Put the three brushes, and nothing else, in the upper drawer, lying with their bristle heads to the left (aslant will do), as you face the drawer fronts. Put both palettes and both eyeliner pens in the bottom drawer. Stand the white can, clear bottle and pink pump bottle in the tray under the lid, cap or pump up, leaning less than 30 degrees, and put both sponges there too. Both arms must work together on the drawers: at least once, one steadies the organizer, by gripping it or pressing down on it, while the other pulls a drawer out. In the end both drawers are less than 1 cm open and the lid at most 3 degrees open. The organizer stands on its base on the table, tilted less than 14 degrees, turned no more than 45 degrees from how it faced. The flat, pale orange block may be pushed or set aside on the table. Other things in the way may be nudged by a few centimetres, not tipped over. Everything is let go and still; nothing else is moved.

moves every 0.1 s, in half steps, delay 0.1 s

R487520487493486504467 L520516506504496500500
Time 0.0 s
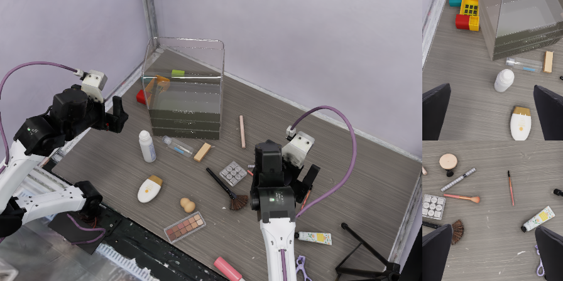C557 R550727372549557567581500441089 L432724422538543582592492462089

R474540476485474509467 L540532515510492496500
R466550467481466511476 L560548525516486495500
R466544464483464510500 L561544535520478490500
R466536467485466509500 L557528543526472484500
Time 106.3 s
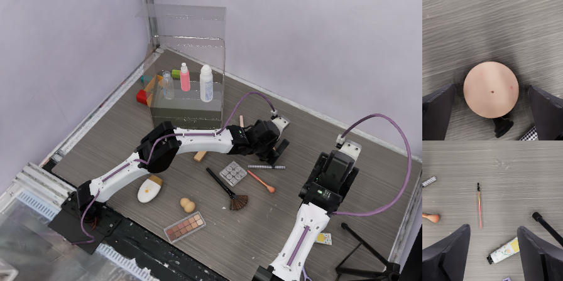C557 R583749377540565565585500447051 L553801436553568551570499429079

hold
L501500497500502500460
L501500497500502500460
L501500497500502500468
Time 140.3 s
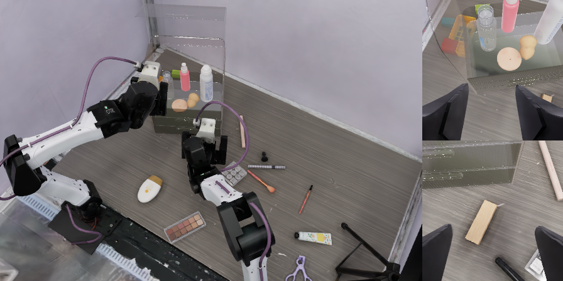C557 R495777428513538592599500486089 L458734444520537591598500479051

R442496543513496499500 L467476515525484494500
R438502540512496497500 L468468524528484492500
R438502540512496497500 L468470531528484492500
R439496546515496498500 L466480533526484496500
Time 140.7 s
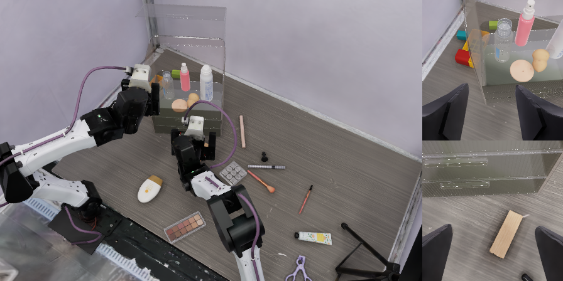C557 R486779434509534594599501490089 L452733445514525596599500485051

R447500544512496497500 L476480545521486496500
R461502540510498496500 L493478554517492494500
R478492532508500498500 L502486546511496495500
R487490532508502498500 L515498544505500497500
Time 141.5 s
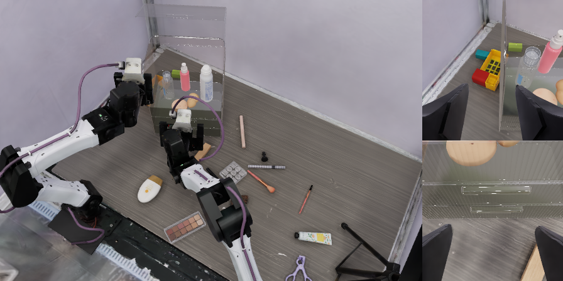C557 R477779443506529596600502493089 L446732456505518598600501495051

R502502522 L525492529504508495500
R502502522 L523494530504506495500
R505506523 L523494530502504496500
R506508522 L525494529502506496500
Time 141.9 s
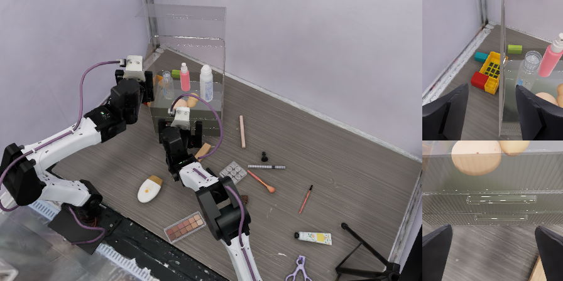C557 R476778445506527596600503493089 L446732459505517598600501494051

R508510516 L522490524502506496500
R507510512 L520486518504506495500
R505508509 L520482514506504494500
R502508508 L522482513506504494500
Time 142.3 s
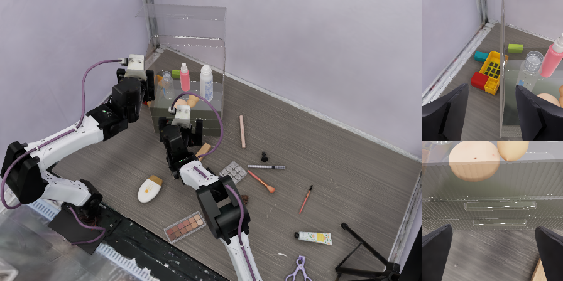C557 R477779446507527596600502492089 L447733460506518598600502494051

R502508508 L520482514506504494500
R504508507 L519484512504504495500
R503508505 L518486510502504496500
R504506502 L513490506
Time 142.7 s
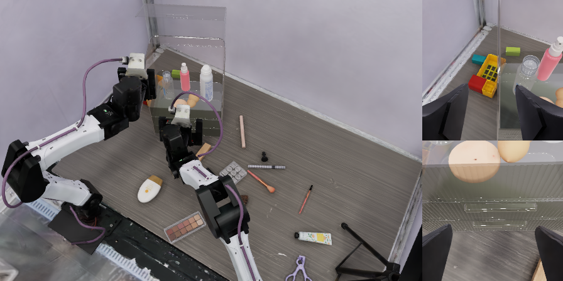C557 R477779447507528596600501492089 L448732461507517598600500493051

L507494503
hold
hold
hold
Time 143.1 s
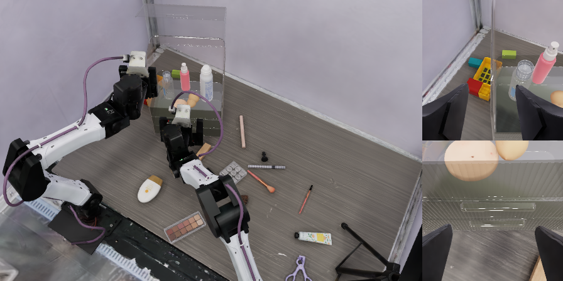C557 R477780447507528596600500492089 L449731462508516598600499492051

hold
R502498508 L500502500500500500460
R504498514 L500502500500500500460
R504498514 L500502500500500500461
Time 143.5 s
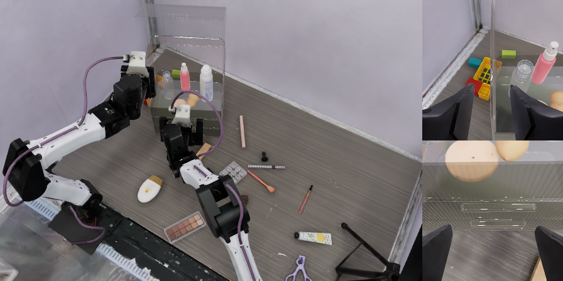C557 R477779448507528596600501493089 L449731462508516598600499492013

R508502514 L500502500500500500487
R508504514 L500502500500500500495
R507502515
R505498511
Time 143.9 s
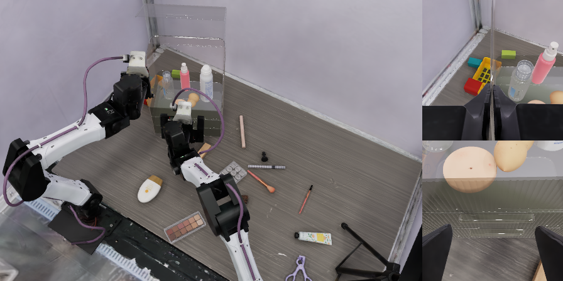C557 R478779450507528596600501492089 L449731462508516598600499492003

R504492507
R502494503
R501496502
hold
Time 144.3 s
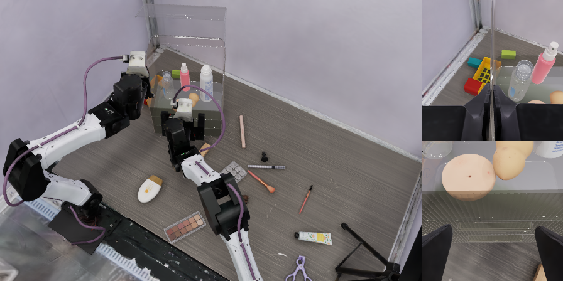C557 R478778451507528596600501492089 L449731462508516598600499492003

hold
hold
R503498501500502500468
R502498499500502500468
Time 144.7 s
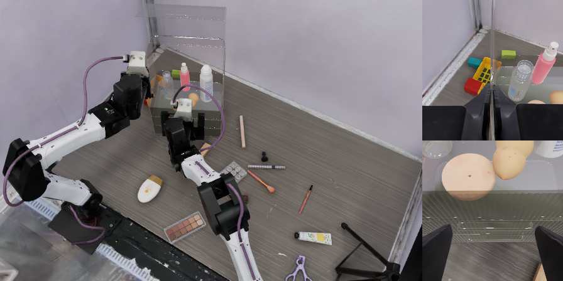C557 R479778451507529596600501492080 L449731462508516598600499492003

R500498500500502500477
R498496501500502500484
R498498501500502500483
R500498500501502502483
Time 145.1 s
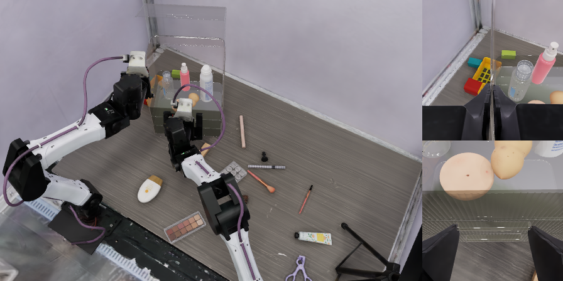C557 R479778451508529595600500492074 L449731462508516598600499492003

R498498489
R496498479
R496500458
R500500439
R499500414
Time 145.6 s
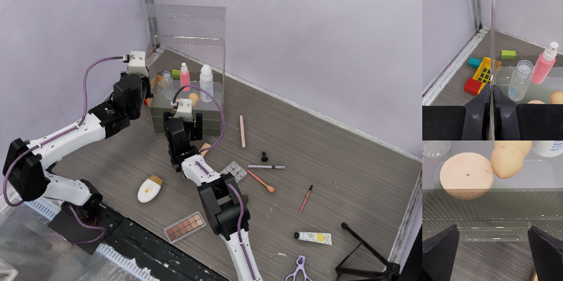C557 R479778449507528596600500492074 L449731462508516598600499492003

R497500403
R497500399
R496502397
R497500396
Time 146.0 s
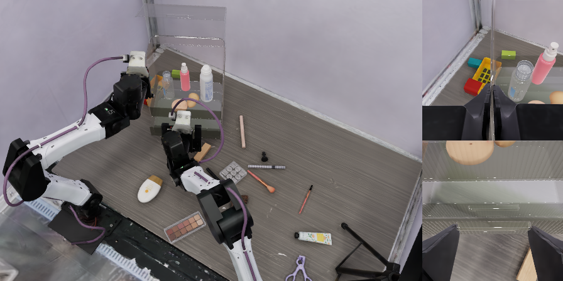C557 R478778437507527596600500492074 L449731462508515598600499492003

R497502399
R499502421
R499500430
R500500434
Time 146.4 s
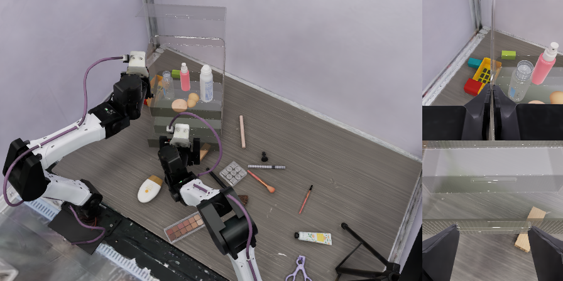C557 R477778427507528596600500492074 L449731462508515598600499492003

R499502433
R499500437
R500500451
R501500455
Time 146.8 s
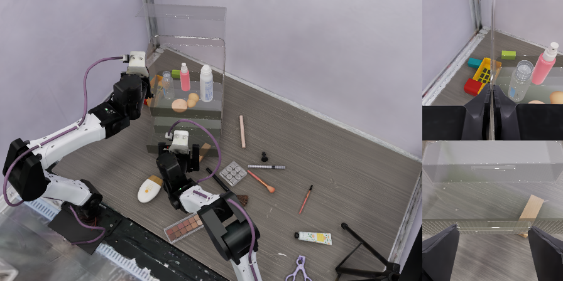C557 R477778421508528596600500492074 L449731462508515598600499492003

R501500455
R501500452
R501500452
R500500453
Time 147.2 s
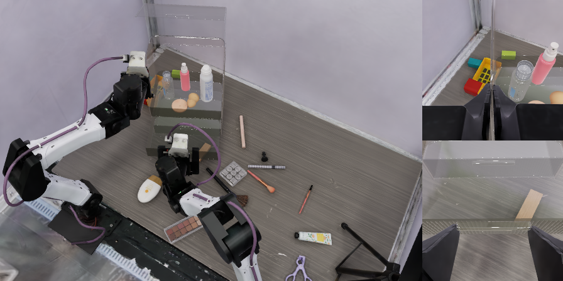C557 R476778418508528596600500492074 L449731462508515598600499492003

R502500457
R502500461
R502500466
R503500470
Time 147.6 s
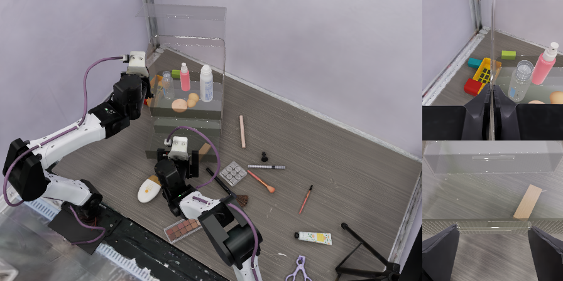C557 R476778416508528596600500492074 L449731462508515598600499492003

R502500473
R502500473
R503500477
R503500486
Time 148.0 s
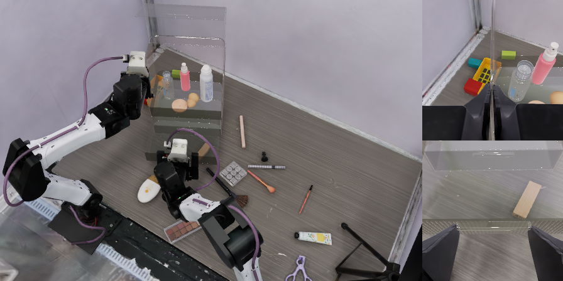C557 R476778413508528596600500492074 L449731462508515598600499492003

R504500495
R504500500
R504500500
R504500500
R504500500
R504500500
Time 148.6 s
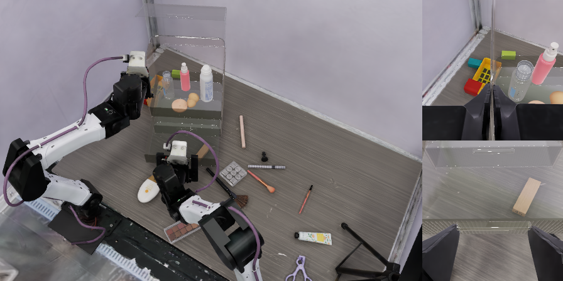C557 R476778413508528596600500492074 L449731462508515598600499492003

R504500500
R504500502
R504500502
R504500502
R504500502
R503500501500500500516 L497502499500500500540
R503500501500500500516 L497502499500500500540
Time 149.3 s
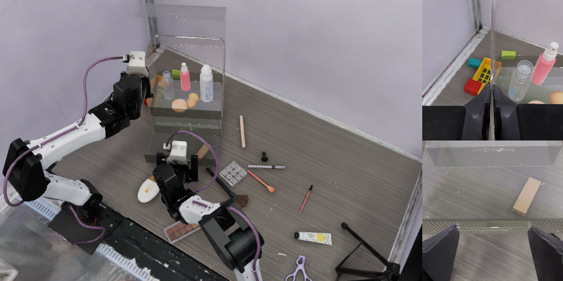C557 R476778413508528596600500492074 L449731462508516598600500492009

R504500502499500498514 L499500498499498498536
R497498502 L502498499500498496506
R493498504 L502496499500498493500
R492496502500494500500 L501494502502498492500
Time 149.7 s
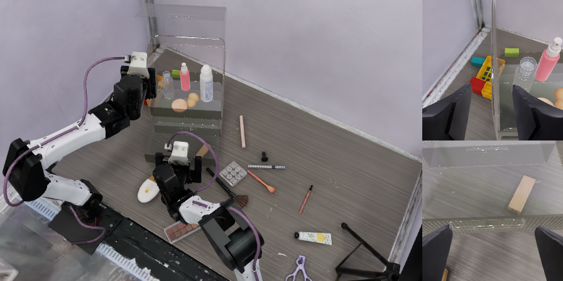C557 R477779412511528595599500489088 L449732462508517598600503491044

R493496504500494500500 L501494502502498492500
R490496504500494500500 L501494502502498492500
R492496502 L501494502501500495500
R492496502 L501494502
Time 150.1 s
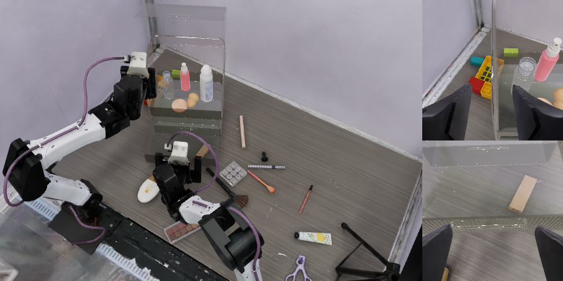C557 R477779412510529595599500490088 L449732462508517598600501492044

R493486485 L500492481
R494476466 L499490461
R515460451498502501500 L495484442
R535452441496506500500 L491484428500498504500
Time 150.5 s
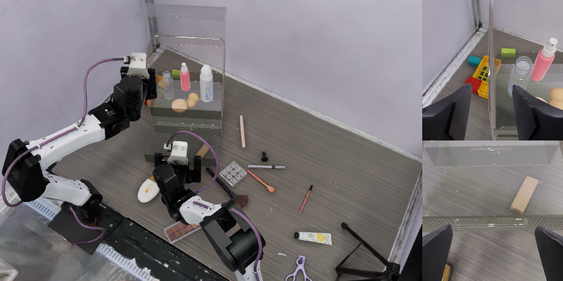C557 R476775410507528596600501492088 L450730458510515598599499490044

R537464454495508499500 L486492446500496507500
R560482464493512500500 L487494463501496521526
R577506469487516498500 L492494479502496529526
R597522467481518495500 L500486481504500537518
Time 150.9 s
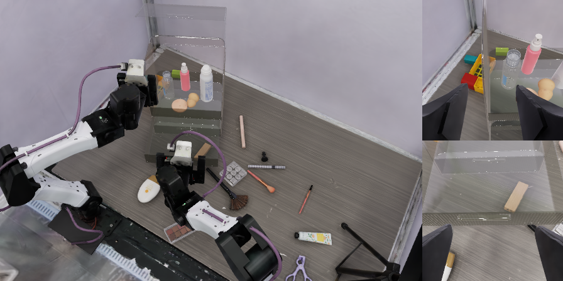C557 R481766404507528596600502492088 L451727451510513599599501490069

R580518477485516498500 L501484486504500533500
R578510478487514501500 L502474492506500536500
R574510476487512501500 L503470498507502538500
R587516470484512500500 L508466498507504542500
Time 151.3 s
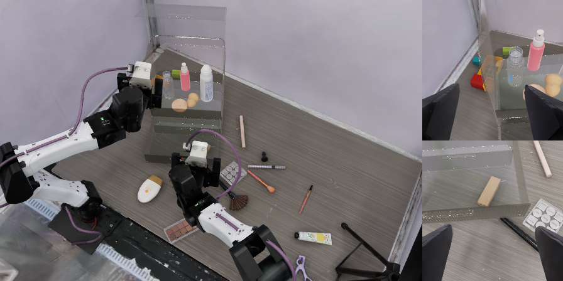C557 R493764401514532593599501485088 L452725449511512599598513488070

R570514476486510499500 L506474499507504535500
R569512474485510502500 L506472499507504535500
R569514474484508500500 L509470499509504537500
R584518470482510502500 L515460498511506540500
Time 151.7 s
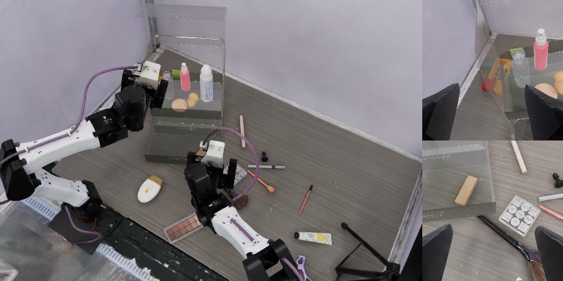C557 R505762398518536592598501480088 L454722448512511599595528485070

R570518476484510500500 L513462499510504531500
R567516475484510500500 L511462498512504530500
R564518475482508502500 L510460501513504532500
R579516473479510501500 L514456501513506537500
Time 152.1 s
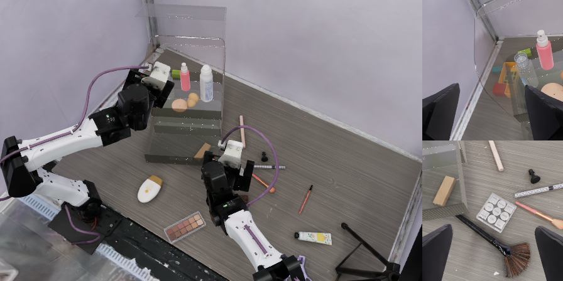C557 R516760395523540589597501474088 L456719448514509599589542484070

R565514477484508500500 L513460499511506529500
R563510476484508500500 L513458499512506530500
R563512476484506500500 L515460498513508532500
R578508474482506502500 L518456498515508536500
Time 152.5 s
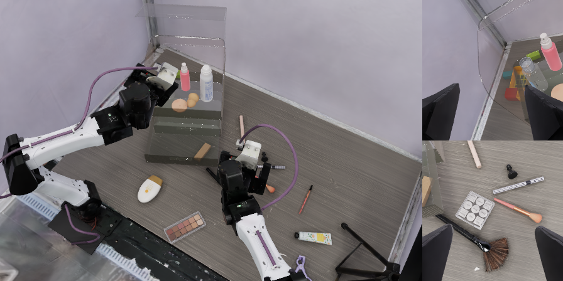C557 R527759392527544585595502469088 L458715448516507599583554483070

R566504481487506501500 L516462500512508528500
R561500481487504501500 L518460498512508528500
R558496483487504501500 L518456498512510530500
R574492483485506502500 L524452497514512534500
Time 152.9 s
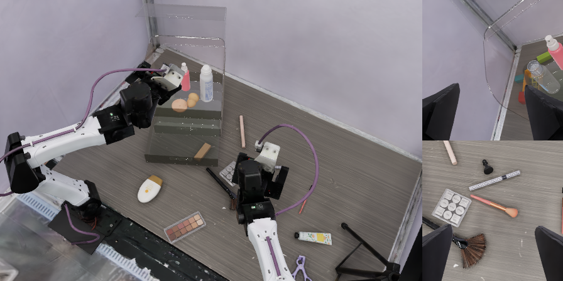C557 R539759388531550581593501464088 L460711448518505598574565484070

R561486489489506502500 L522460498511510529500
R557482489490504504500 L522464498512512530500
R558484488490502504500 L525462499513512532500
R575482485488504503500 L528456497513514537500
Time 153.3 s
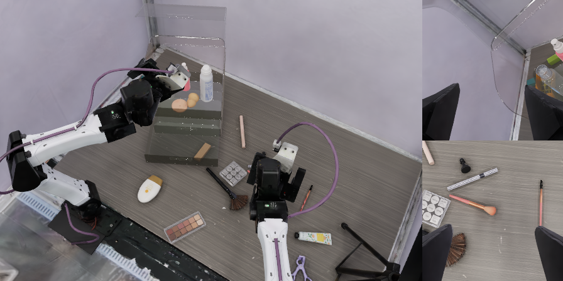C557 R550757385534554577591501459088 L461708448521503598565574484070

R561484489491504501500 L526460496512512528500
R557484489490502504500 L528456497513514532500
R558490488489502505500 L531454497515516540500
R551492492490502504500 L531456497513516537500
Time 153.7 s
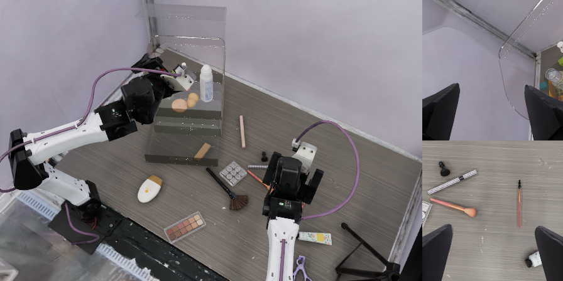C557 R561753382537557574589501455088 L464702447525501597555583486070

R559492492490504504500 L538452498514518543500
R550502498489502505500 L540450497516520549500
R553502498487502506500 L549440500518522557500
R558500495487504506500 L554436500519524561500
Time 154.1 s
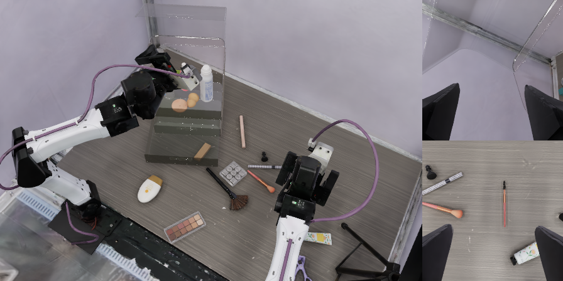C557 R570751379540559571587501451088 L469695448531499595539591488070

R550500498489502505500 L560430503520526563500
R546502498489502505500 L566430504520526563500
R530506503490500504500 L553452503517520551500
R527506502491500505500 L545466512514518543500
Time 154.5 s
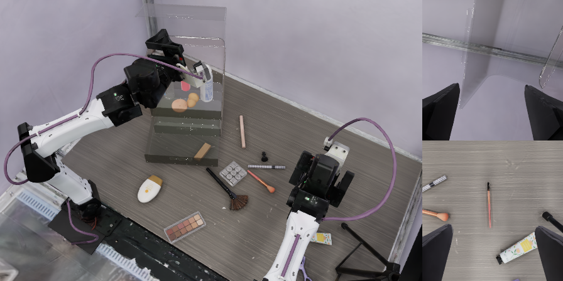C557 R578749377541561567585500448088 L476683449540498592518598494070

R527506502493500504500 L539476521512514539500
R534504502493502504500 L532478537510512531500
R539502502493502504500 L522484548506508522500
R527504507493502504500 L513496537505506516500
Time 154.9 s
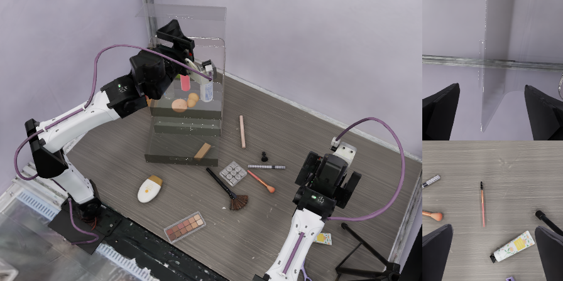C557 R581748376541563566585500447088 L481680453544500590505600498070

R517508508495500503500 L513498532503506512500
R508510509 L514496527504508510500
R506510510 L512492530504506507500
R508510509 L507494526503504505500
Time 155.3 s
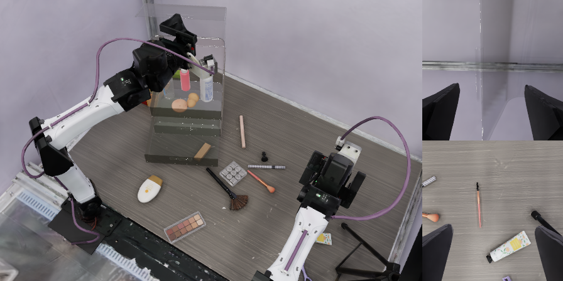C557 R583748376541563565585500447088 L481681458545501589502600498070

R508510509 L508492521503504505500
R508508509 L509490518503506505500
R506504506 L507486519505504504500
R504498502 L506490522503504505500
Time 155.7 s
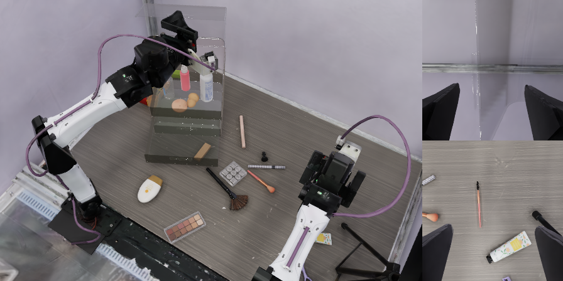C557 R583750377540565564585500447088 L482681461545501589502600498070

R503496501 L505492520503504505500
L507492515503504505500
L505492509503504505500
L505490504502504503500
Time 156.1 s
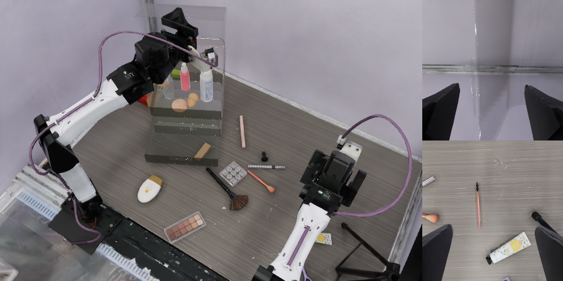C557 R584749377541565564585500447088 L482681463546501589502600497070

L504490502
L504492502
L504494502503502505500
L502496503
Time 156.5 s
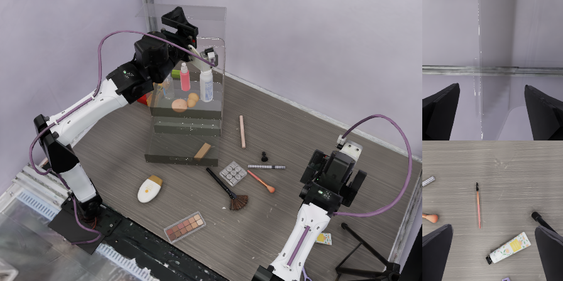C557 R584749377541565564585500447088 L482680463547501589502600498070

hold
hold
hold
hold
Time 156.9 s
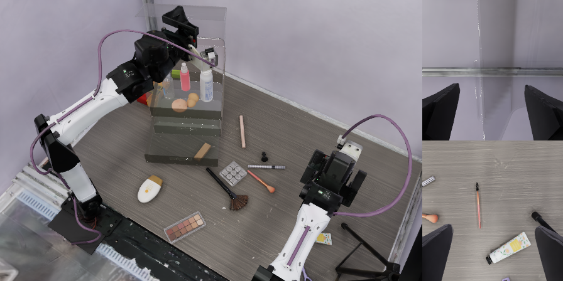C557 R584749377541565564585500447088 L483680463547501588500600499070

hold
hold
L500500500499500498460
L500500500500500500460
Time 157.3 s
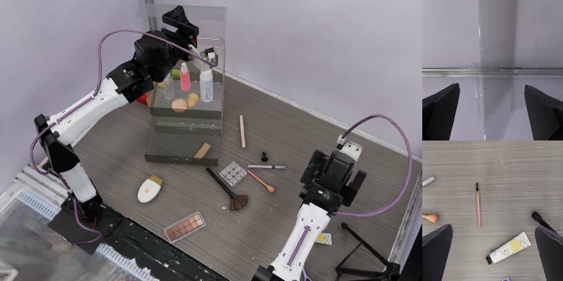C557 R584749377541565564585500447088 L483680463547501588500600499059

L500500500500500500472
hold
hold
hold
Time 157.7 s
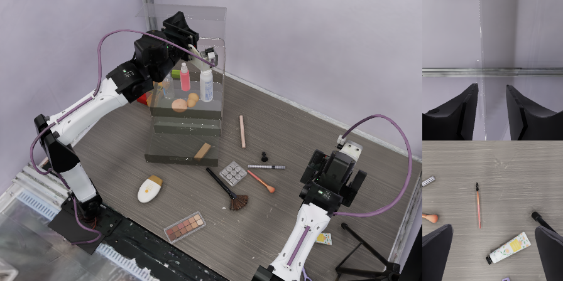C557 R584749377541565564585500447088 L483680463547501588500600499031

hold
L498514482
L498524466
L497542445
L492558430
L490568429
L490574434
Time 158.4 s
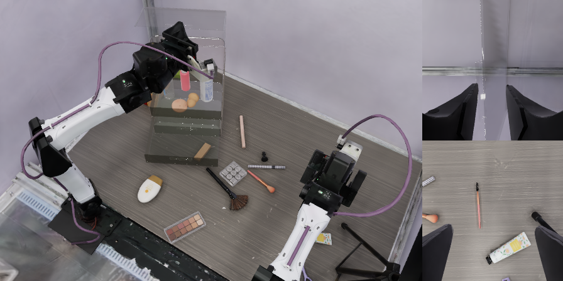C557 R584749377541565564585500447088 L482686454549500587500600500031

L488578442497494499500
L487576447498494497500
L481568450500492493500
L475558452502492487500
